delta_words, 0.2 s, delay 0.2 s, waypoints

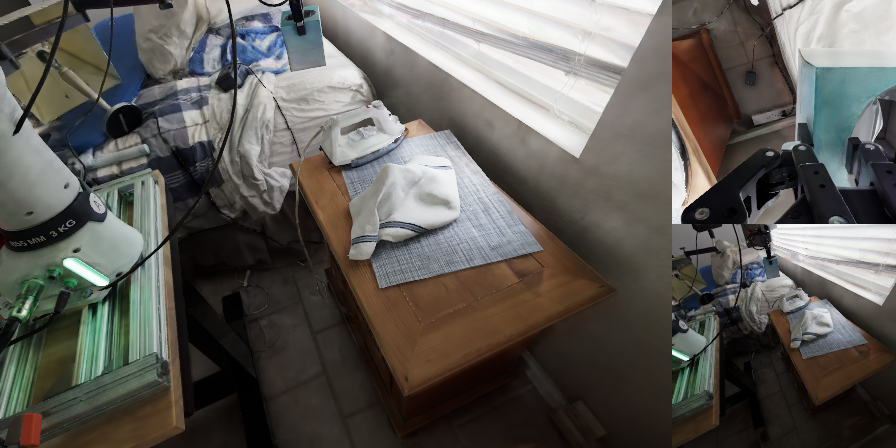R -135 312 1004, 1 100 7, -7 -7 99, 25. Camera 531, -9 75 66, 99 12 0

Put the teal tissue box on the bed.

R left 29 down 21 away 50 tipnear 1 ccw 4 tipleft 1 close 1
